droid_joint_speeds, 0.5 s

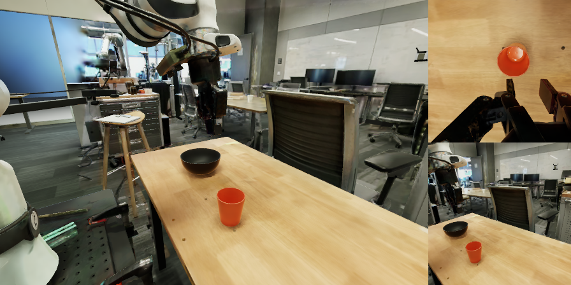R joints -5 -20 8 -146 -12 128 14, 430 -17 263, 4 -21 -98, 8 97 -21, 32. Camera 186 -418 395, 49 80 -33, 85 -52 0

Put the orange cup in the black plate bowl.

[-0.03, 0.56, -0.04, 0.02, -0.10, 0.49, -0.02, 0.62]
